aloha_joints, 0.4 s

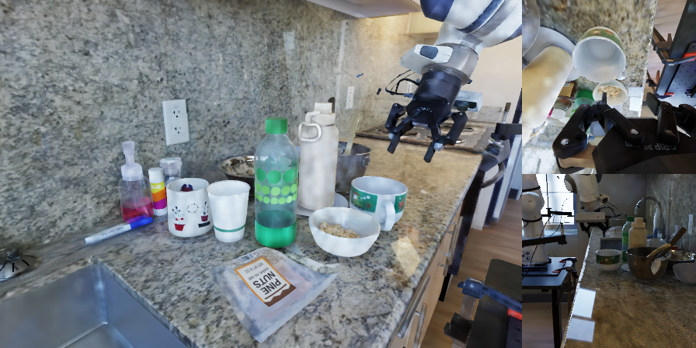R joints 1 -9 -42 -142 23 120 -136, 360 -192 174, 12 47 -88, -98 18 -4, 70. Camera 207 445 330, 62 -72 -32, -76 -65 0
[0.012, -0.161, -0.734, -2.478, 0.397, 2.097, -2.371, 0.79]

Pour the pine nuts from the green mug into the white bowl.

[0.012, -0.169, -0.736, -2.481, 0.397, 2.096, -2.371, 0.79]
